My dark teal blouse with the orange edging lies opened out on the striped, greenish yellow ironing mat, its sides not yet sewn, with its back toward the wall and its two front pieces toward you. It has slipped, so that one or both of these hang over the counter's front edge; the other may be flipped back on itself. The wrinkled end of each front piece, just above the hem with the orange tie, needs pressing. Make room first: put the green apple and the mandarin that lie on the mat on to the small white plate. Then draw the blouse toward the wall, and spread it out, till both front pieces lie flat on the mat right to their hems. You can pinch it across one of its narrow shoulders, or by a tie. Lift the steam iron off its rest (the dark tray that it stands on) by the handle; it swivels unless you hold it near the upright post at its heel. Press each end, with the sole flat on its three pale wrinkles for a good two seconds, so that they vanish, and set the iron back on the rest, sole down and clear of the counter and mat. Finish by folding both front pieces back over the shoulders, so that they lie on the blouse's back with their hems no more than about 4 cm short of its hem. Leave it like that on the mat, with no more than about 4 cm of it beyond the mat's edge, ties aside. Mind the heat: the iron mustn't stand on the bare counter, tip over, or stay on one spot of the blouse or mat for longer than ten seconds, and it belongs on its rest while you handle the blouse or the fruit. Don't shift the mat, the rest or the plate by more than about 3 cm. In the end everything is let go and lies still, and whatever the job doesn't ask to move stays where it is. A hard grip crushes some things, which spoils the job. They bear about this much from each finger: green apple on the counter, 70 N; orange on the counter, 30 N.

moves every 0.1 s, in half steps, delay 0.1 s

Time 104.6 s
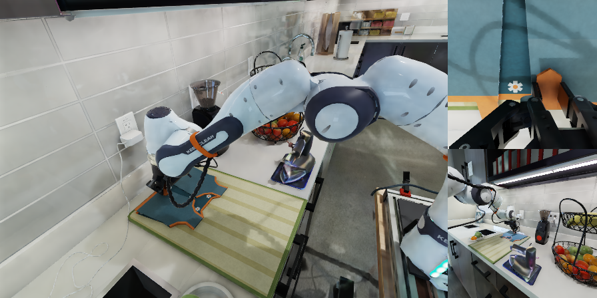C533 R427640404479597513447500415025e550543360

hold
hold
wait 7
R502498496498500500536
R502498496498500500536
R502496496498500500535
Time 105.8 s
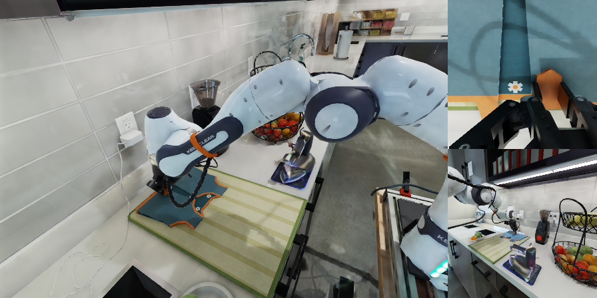C533 R427640404479597513448500415029e550543361

R498492498498502500527
R504462494498502502518
R510436490498502502509
R535394477
R559360462
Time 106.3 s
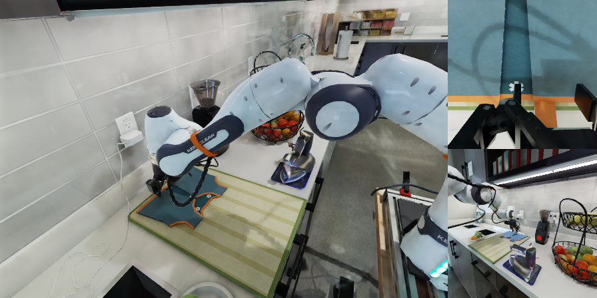C533 R428638404480597513448501415061e551539360

R592350445
R621354430
R631380425
R633404425
R612430436498506502500
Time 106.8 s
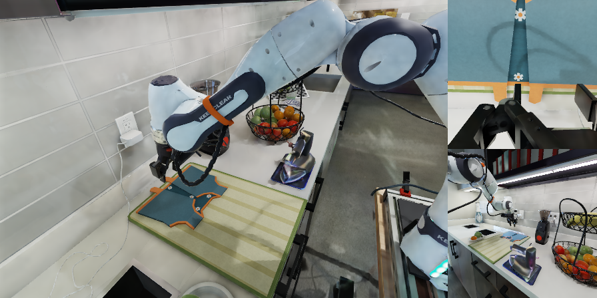C533 R441615397480597513450501414061e561516356

R588448449498506504500
R555466464498506504500
R529478477498508506500
R511484484498508506500
R498486490498508508500
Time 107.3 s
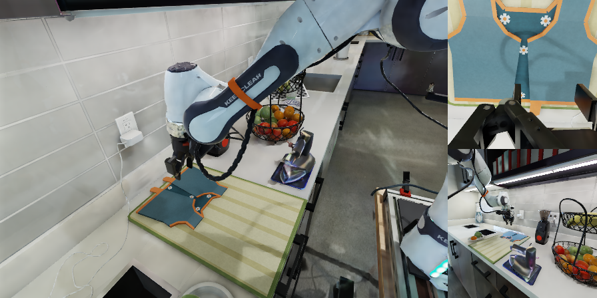C533 R454609390482598513450502413061e572502352

R494486492498508508500
R490484494498508508500
R494484494498506506500
R496486494
R498492494
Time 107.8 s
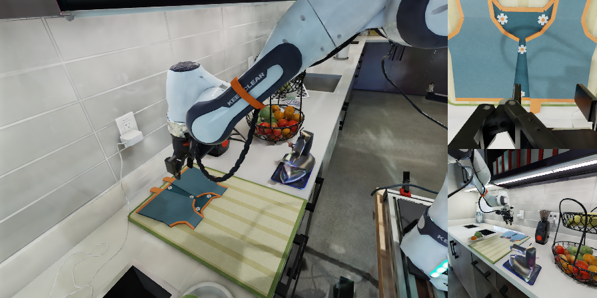C533 R454607390480597513447501415061e573501351

R498498496
R498502498
R498504498
R498504500
hold
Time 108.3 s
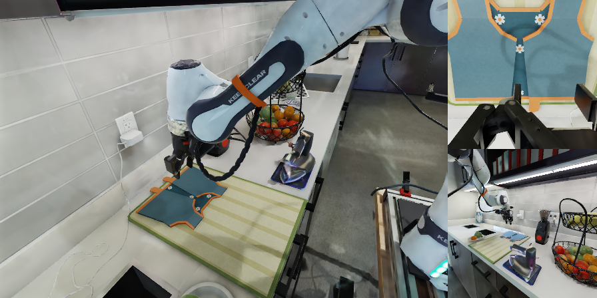C533 R454607389480597512447500415061e574500351

hold
hold
hold
hold
hold
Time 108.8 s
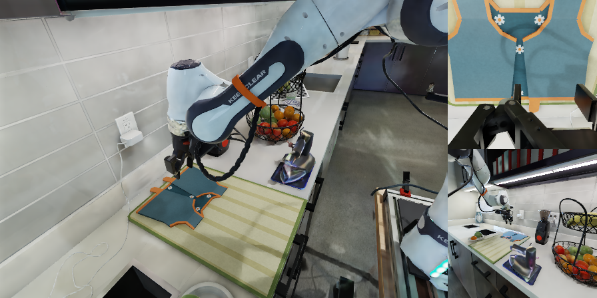C533 R454607389480597512447499415061e574500351

hold
hold
hold
hold
hold
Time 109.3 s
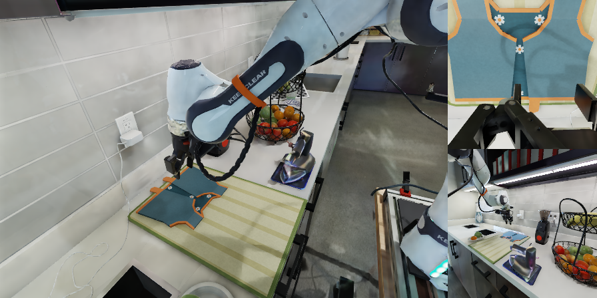C533 R454607389480597512447499415061e574500351

hold
hold
hold
hold
hold
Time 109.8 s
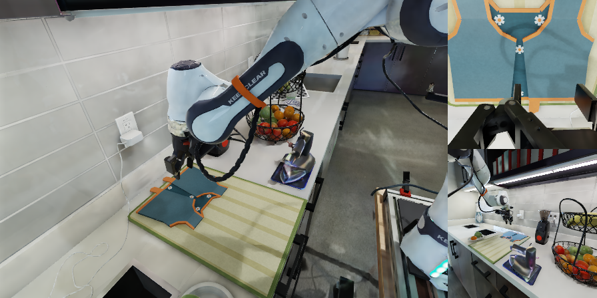C533 R454607389480597512447499415061e574500351

done
